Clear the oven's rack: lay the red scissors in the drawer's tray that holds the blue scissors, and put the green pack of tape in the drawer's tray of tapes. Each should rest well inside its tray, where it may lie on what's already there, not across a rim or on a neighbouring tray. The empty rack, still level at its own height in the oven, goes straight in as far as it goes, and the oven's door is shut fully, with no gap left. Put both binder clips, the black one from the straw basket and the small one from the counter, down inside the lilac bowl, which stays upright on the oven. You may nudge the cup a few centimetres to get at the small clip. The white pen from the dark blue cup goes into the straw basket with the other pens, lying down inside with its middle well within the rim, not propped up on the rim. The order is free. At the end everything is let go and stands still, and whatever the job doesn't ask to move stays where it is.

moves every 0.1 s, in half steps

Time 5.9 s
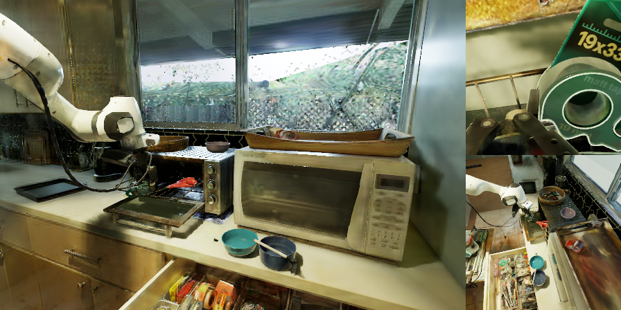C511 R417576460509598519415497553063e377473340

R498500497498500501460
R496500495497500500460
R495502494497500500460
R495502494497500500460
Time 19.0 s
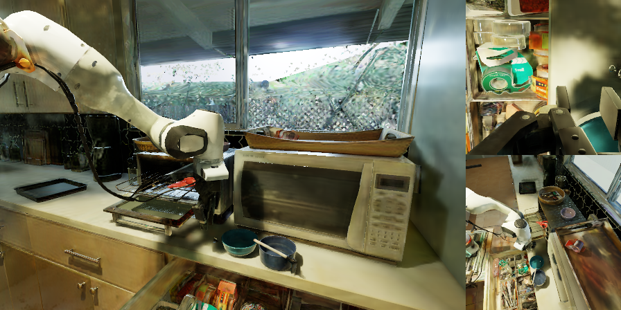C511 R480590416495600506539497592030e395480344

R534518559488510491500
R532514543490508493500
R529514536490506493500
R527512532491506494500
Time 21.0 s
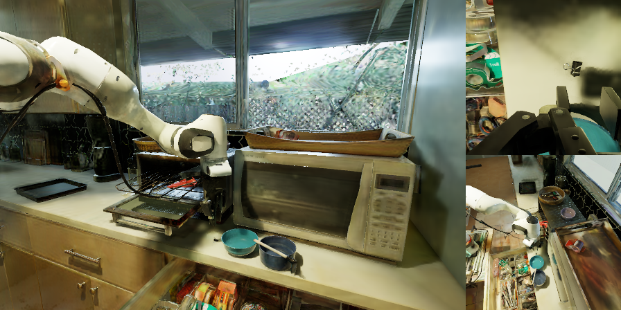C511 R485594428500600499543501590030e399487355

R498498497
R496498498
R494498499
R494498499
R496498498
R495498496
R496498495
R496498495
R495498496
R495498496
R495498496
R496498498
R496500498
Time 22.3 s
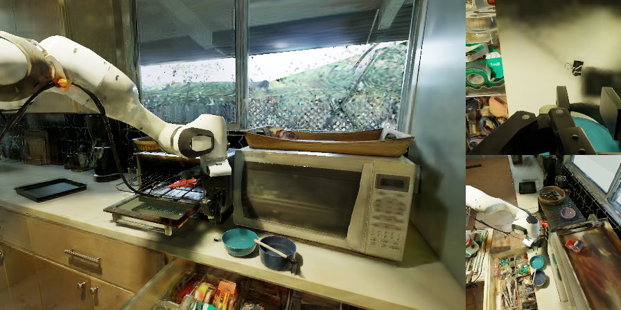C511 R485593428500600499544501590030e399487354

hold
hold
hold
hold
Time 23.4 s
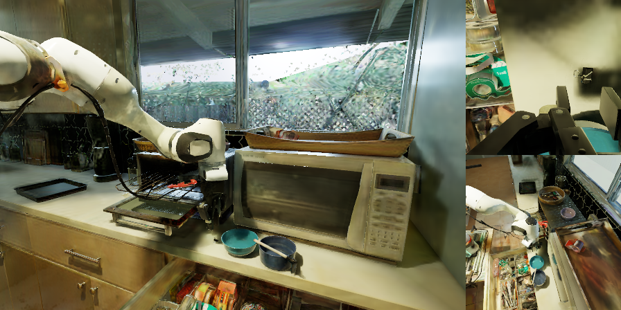C511 R483598426499600499551501586030e399487355

R508562514502524499500
R511554514503518498500
R512548513503514498500
R514536512503512498500
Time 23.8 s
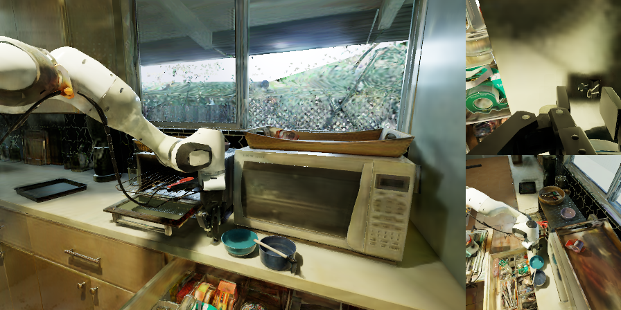C511 R483604427499600499556501583030e400489357

R511530512502510499500
R512528513502510499500
R512530513503508498500
R512530513503508498500
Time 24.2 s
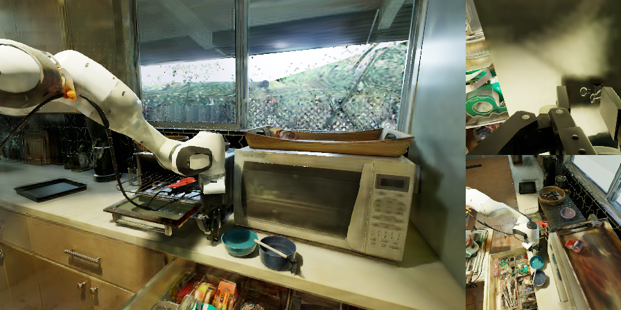C511 R483607427499600499557501582030e401489358

R512532513503508498500
R511530512502506499500
R511526512502506499500
R512520513503506498500
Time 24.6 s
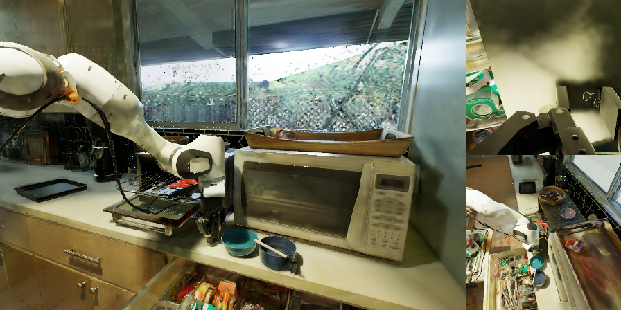C511 R483609426499600499558502582030e401490358

R511516514503506498500
R511514514503506498500
R510514513503506498500
R510514513502506499500
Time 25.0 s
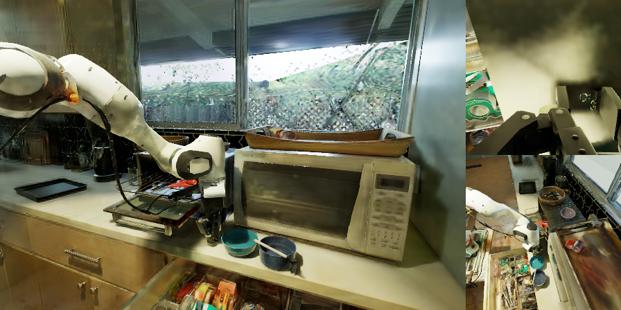C511 R483609427500600499558501581030e401491359

R510512510502506499500
R509510508
R508504507
R500500500
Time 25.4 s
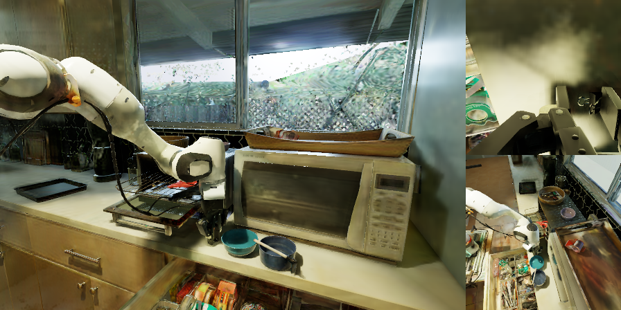C511 R484611428500600500559500580030e401491359

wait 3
R500500500
R500502500
hold
hold
R500502500500498500470
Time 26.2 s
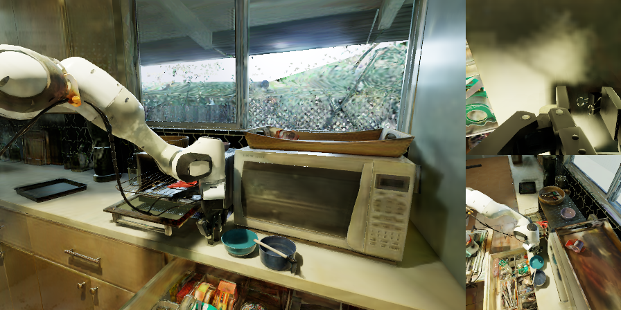C511 R484611428500600500560500580029e401491359

R500502500500498500470
R500502500500498500473
R499502498498498501482
R499502498498498501483
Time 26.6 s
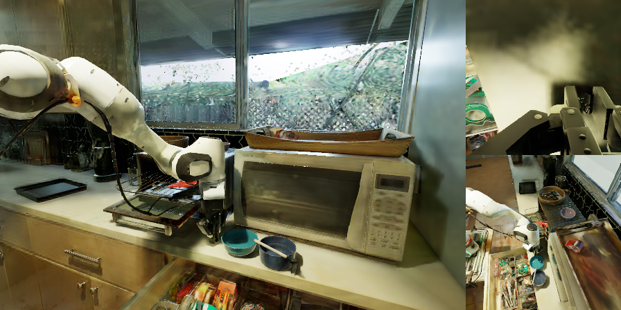C511 R484611428500600500560500580017e401491359

R499502498498498501483
R499502498498498501483
hold
hold
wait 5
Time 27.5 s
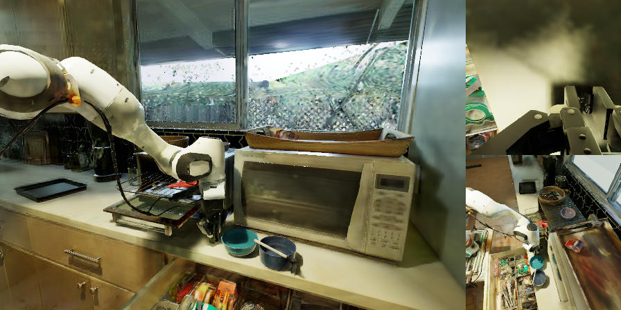C511 R484611428500600500559500581017e401491359

hold
hold
hold
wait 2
R500480497
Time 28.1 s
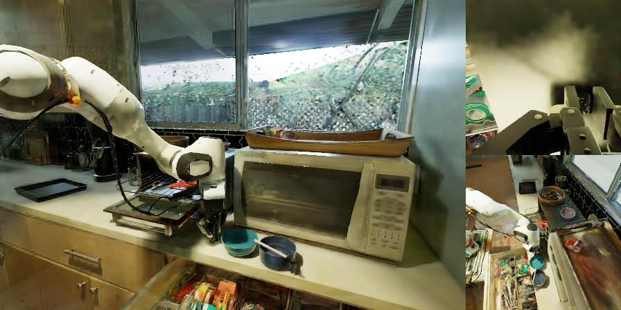C511 R484611428500600500559500581017e401491359

R500458497
R502414499
R503370500
R496338501503486490490
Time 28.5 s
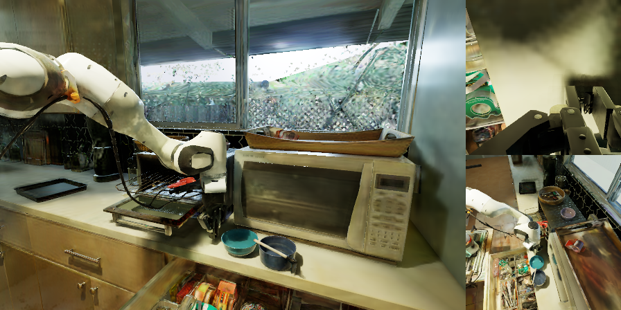C511 R484604428499600498558502581017e400490358

R486324501506474485490
R474338499507462480490
R466358495509456478490
R460378490508454477490
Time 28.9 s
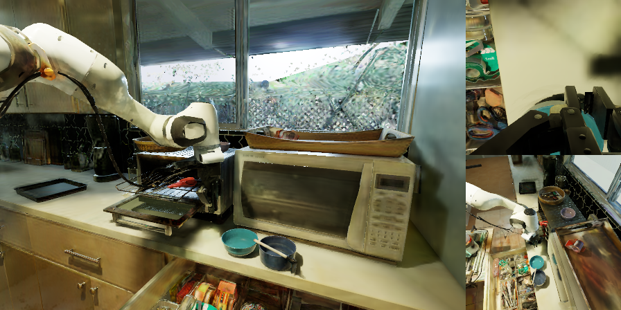C511 R483582431508600501542496591017e394482351

R458390487508452477490
R461396492509450476490
R463396498511450474490
R464398505512450476490
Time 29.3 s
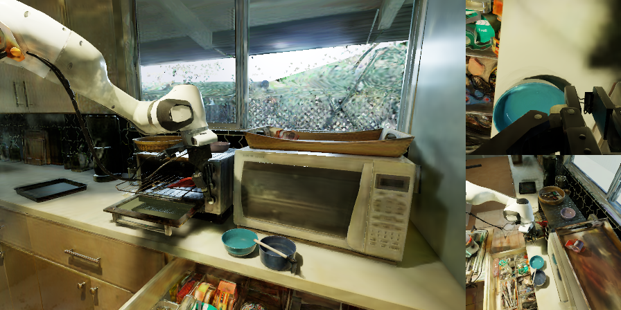C511 R479569431517598505518492598017e388477342

R466398511514448475490
R467402520512448473490
R471406524512448473490
R474410532512448473490
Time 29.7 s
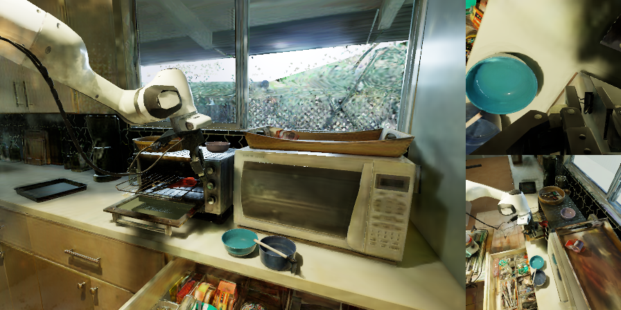C511 R476557435524596513492488599017e384473336

R477414540512448473490
R482418546512448473490
R484420552511450472490
R489424558511450472490
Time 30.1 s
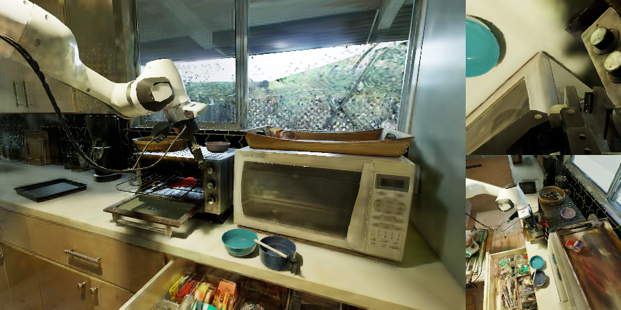C511 R474548443530592524465488593017e381472334

R491424564511450472490
R496424571510448473490
R499422578511448474490
R502424589512450476490
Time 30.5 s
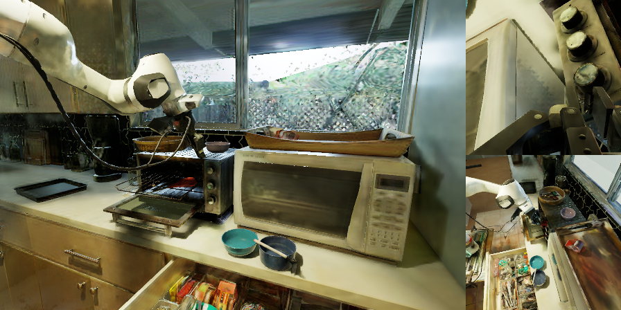C511 R472540452533588533441492580017e381472334

R506426598514450475490
R507444580511464482490
R511448584511468482490
R513448590512468483490
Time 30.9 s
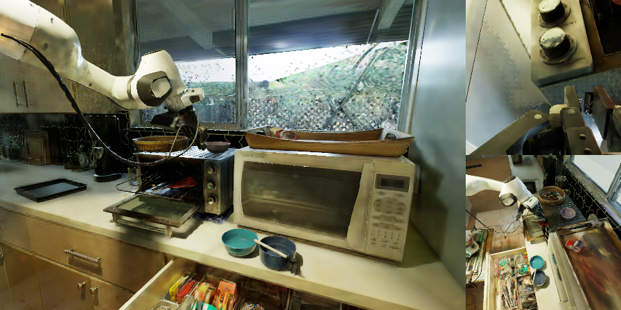C511 R472535462532585542426496567017e382474338

R514446595512468483490
R517448602511472484490
R520450607511476484490
R524454612510480487490
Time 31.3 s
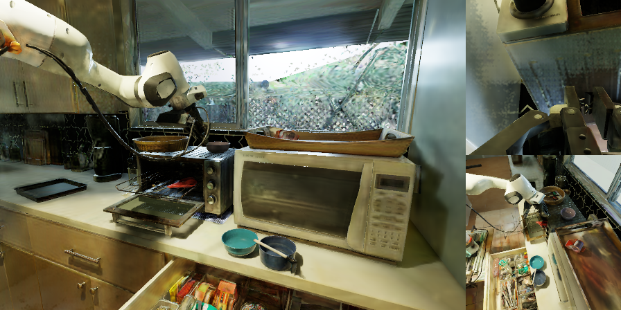C511 R473532475531582548417499555017e385477346

R522460589510486490490
R524466589510490493490
R527468592508494497490
R527468602508496497490
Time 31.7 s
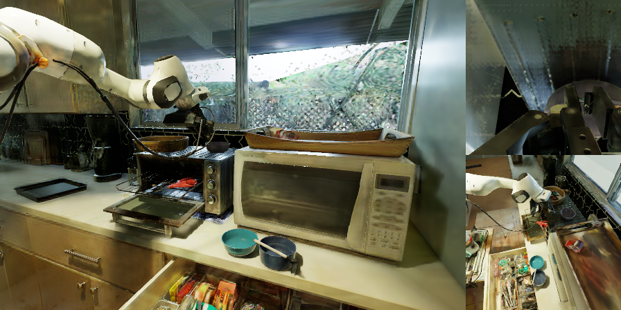C511 R474531487531581550414501551017e389483355

R525468584506498498490
R528474587507498500490
R531480592507500500490
R530478590510502500490
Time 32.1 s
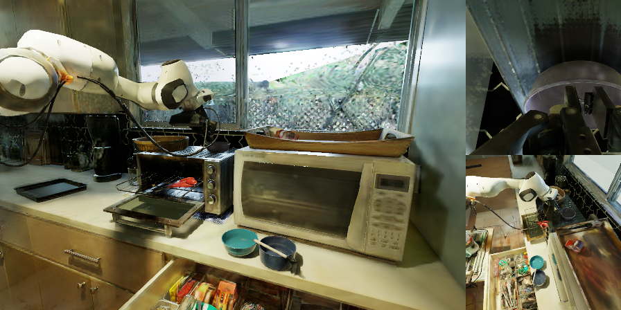C511 R476532498531581550413503549017e393491364

R531488582510502500490
R533498570510504500490
R529492548510504503490
R527492540510504503490
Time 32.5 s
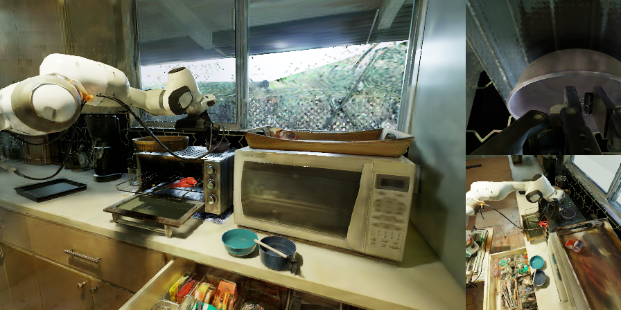C511 R479537506531581550413504548017e397501372

R524488532511504502490
R521480524511504502490
R517482520511504502490
R515482516510504503490
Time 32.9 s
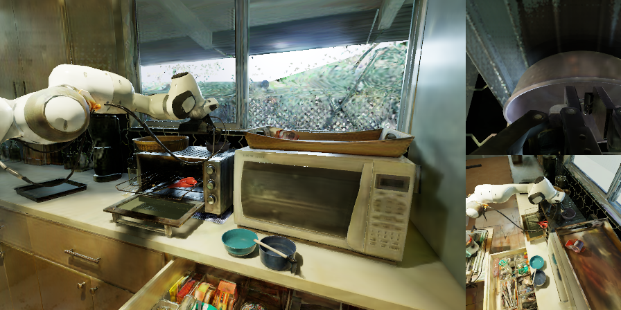C511 R481541509531581550413504548017e399506375

R512478513510504503490
R512476513510504503490
R511478512511504504490
R510476510511504504490
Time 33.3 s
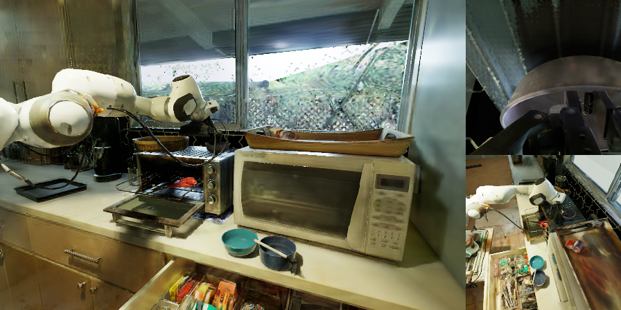C511 R481543510531581550413504548017e400508376

R510478510510504503490
R513478510511504502490
R511476512511504502490
R512472509511504502490
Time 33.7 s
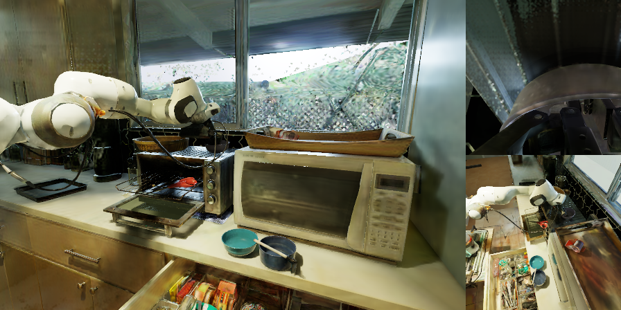C511 R481545511531581550413504548017e400509377

R512466509511504502490
R512466509511504502490
R510466507511504502490
R509466508511504502514
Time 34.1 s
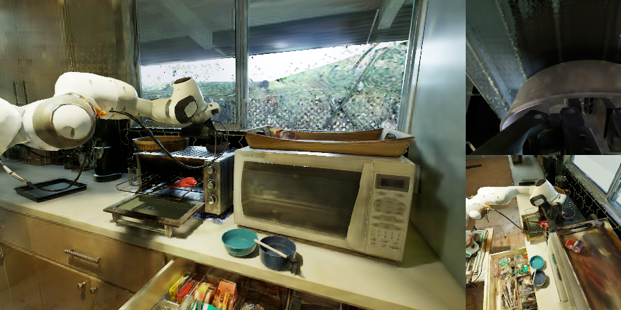C511 R482544511531581550413503549017e401509377

R508468507511504502512
R506478505508504501512
R502488503506502501505
R498496501
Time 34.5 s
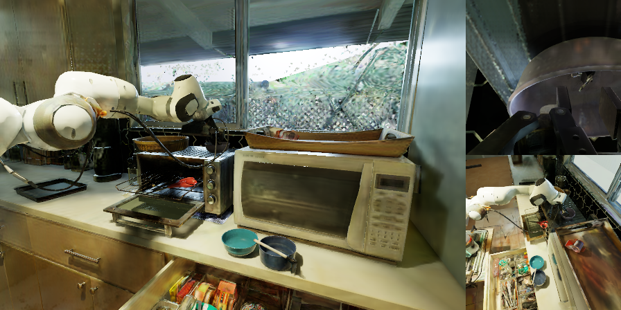C511 R483541512531579553414500550029e401509376

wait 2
R498504497
R499504496
R499504496
R499504496
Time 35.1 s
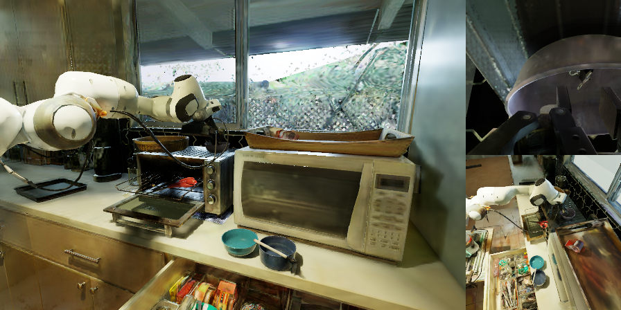C511 R483541512531579554414500550029e401509376

R499502496
hold
R498498497
R498496497
R498496497
R498496497
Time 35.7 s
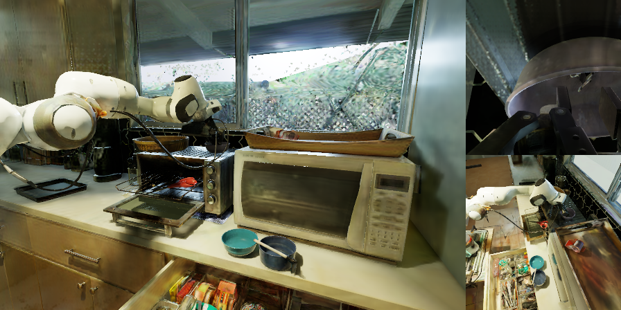C511 R483541512531579554414500550029e401509376

hold
hold
hold
hold
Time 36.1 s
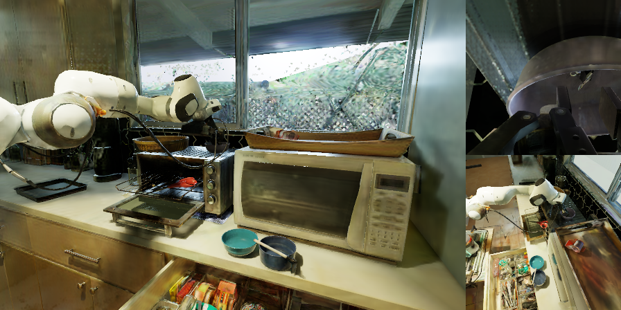C511 R483540512531579554414500550029e401508376

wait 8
R496484488
R490466480
R465440466499492498500
R442420456498484497500
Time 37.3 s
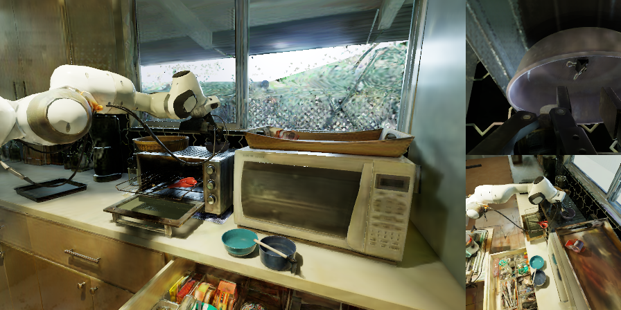C511 R481536510531578554413500549029e399505374

R417432462498468497500
R400450473498458497500
R394476485498450497500
R395492494498448497500
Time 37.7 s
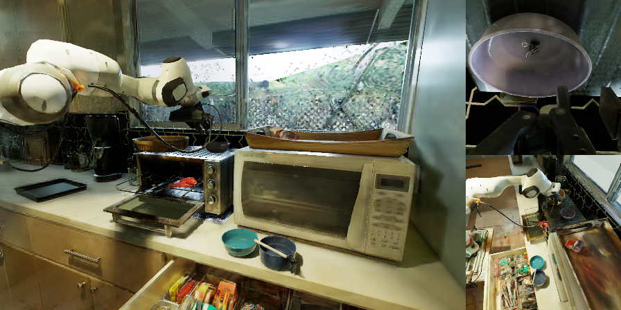C511 R467526508521578559405502531029e395494367

R403498500499446496500
R409498506501446494500
R411498512502446496500
R412498513502448496500
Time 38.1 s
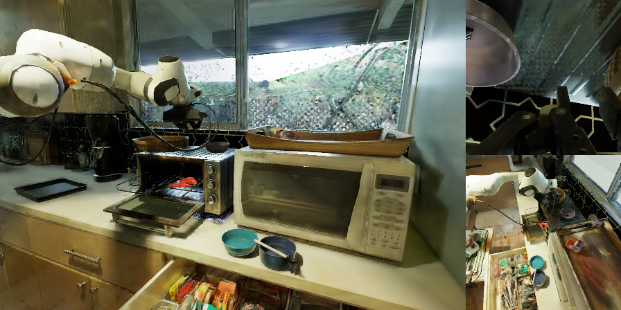C511 R452526510507578562400505504029e393491364

R416498518500448497505
R424498519499452496505
R445496516500462497505
R459492518503468498500
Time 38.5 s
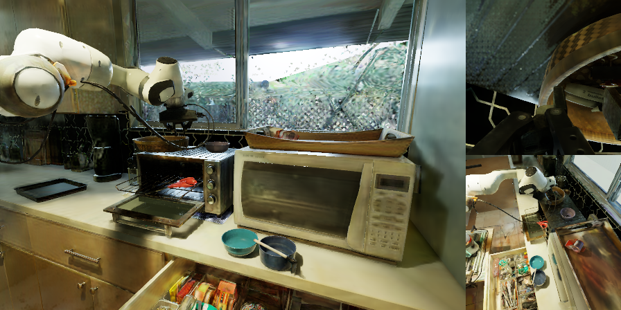C511 R439527512494579562402507482034e393490364

R470492520503472498500
R478492521504476499500
R487492522503480500500
R492494523504484502500
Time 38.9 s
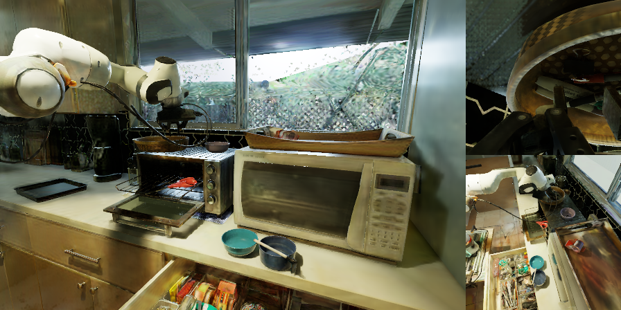C511 R433527512489579560405508471034e392490364

R502494523504488502500
R505496524504488502500
R504496525504488502500
R501494524504488502500
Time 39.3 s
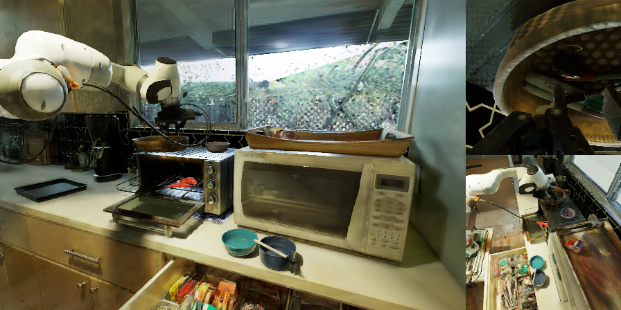C511 R430527513486579559406509466034e393491365

R501494524504488502500
R507492522504492502500
R512492519504494502500
R516494518505496504500
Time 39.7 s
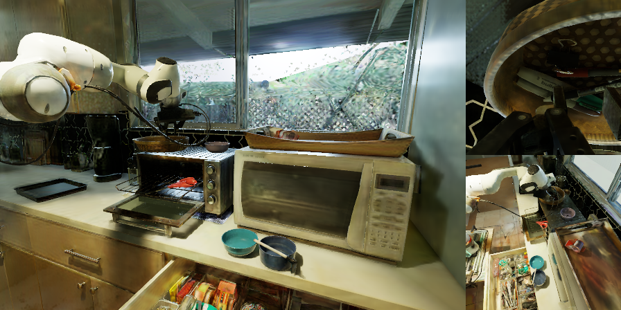C511 R429527514484579559408509463034e393492366

R518494517504498502500
R516494515
R516494515
R518492514
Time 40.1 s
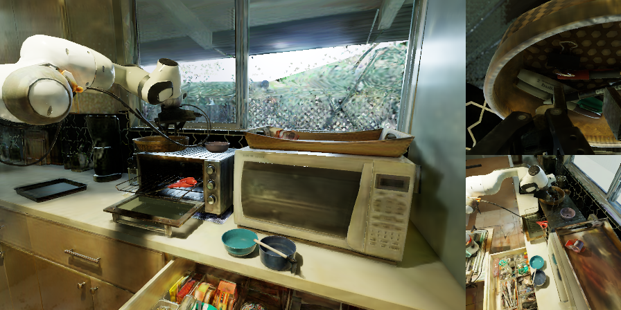C511 R429528515483579559408508462034e394493367

R515486514
R510482510
R504482505
R498486501
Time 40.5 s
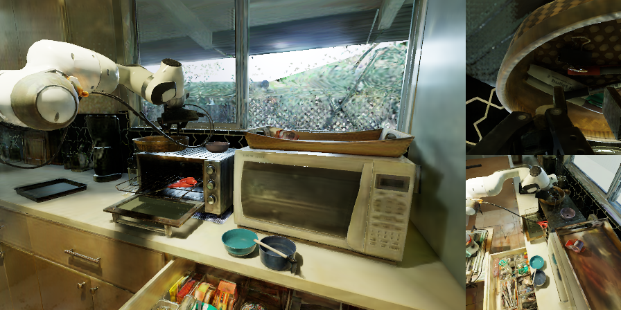C511 R431527516483578560408509462034e395496368

R496494498
R498500497
R498504497
R499504496
R499504496
R496516501497506500500
R492526506494512499500
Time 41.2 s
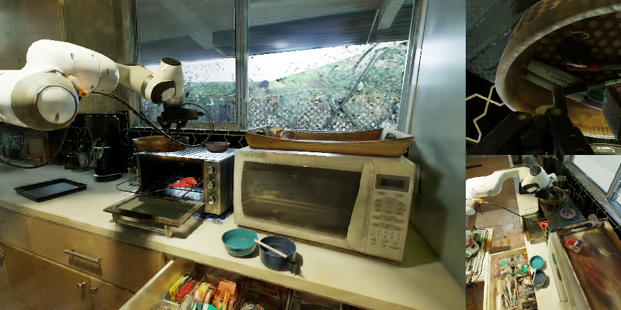C511 R431527517482578560408508462034e395496368

R489542516492518499500
R491550524490522497500
R494550529494524495500
R501538524496520495500
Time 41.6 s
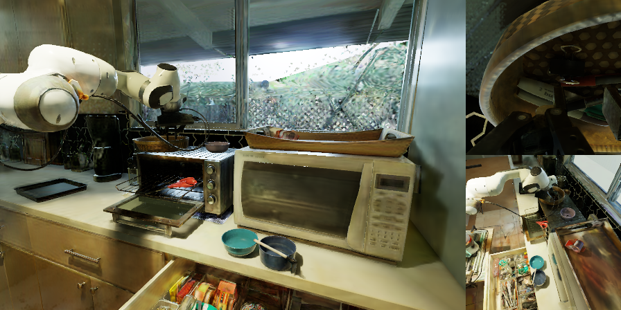C511 R428533519485581557406506467034e394497370

R504530522499516496500
R509524518499512496500
R510520517499512496500
R512518519502510496500
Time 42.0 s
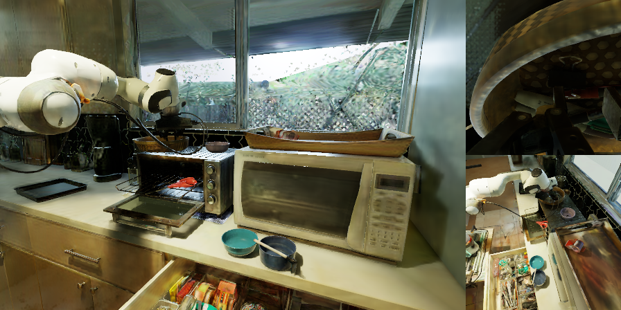C511 R427537520487581557405505470034e393498372

R511516522502510496500
R510514523502508496500
R510514523502508496500
R510510523502508496500
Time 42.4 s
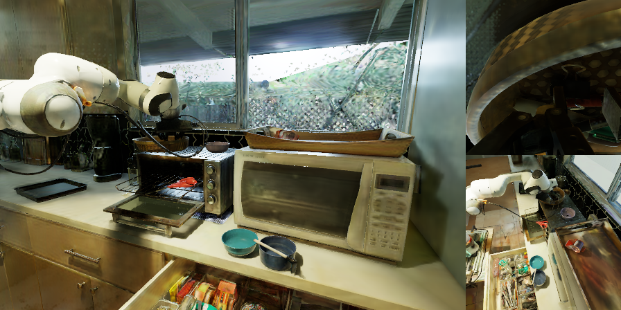C511 R427540522487582556405505470034e393500373

R510504520504508495500
R512500519504508495500
R510496517504508495500
R511496514504508495500
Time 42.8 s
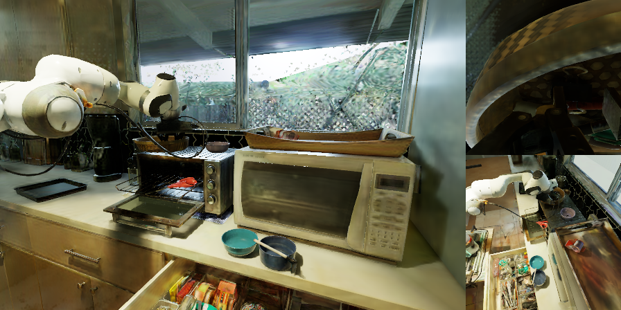C511 R427541522487581557405505470034e393500374

R511496514504508495500
R508498511502506496500
R504500509500504497467
R504500505500502500467
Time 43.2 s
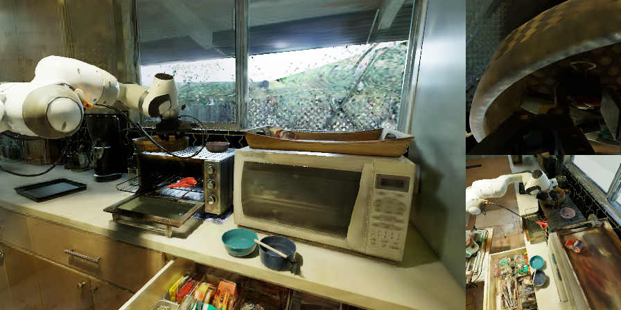C511 R428540524490581558404508473027e393501374

R504500502500502500469
R503500500500500500478
R502500499500500500483
R499500498500500500483
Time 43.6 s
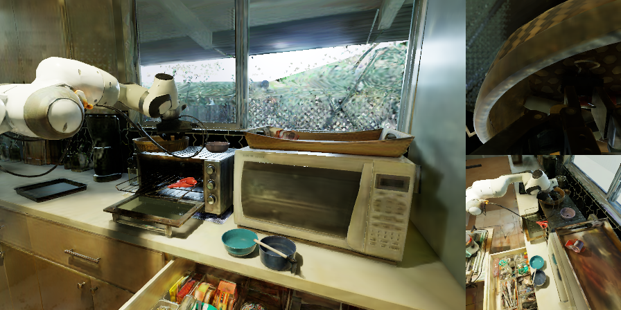C511 R428540524491581558404508474017e393501375

R499500498500500500483
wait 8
R500478493
R500456487
R506416475
R512382459498502501490
R534390445497508502490
